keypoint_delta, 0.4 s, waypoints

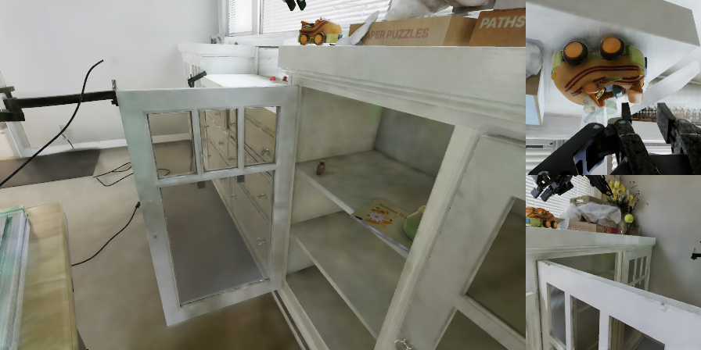R 87 -103 798, 53 65 55, -71 -2 71, 31. Camera 377, 1 45 89, 100 -2 0

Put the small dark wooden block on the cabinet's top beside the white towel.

R503618412477530476476532475
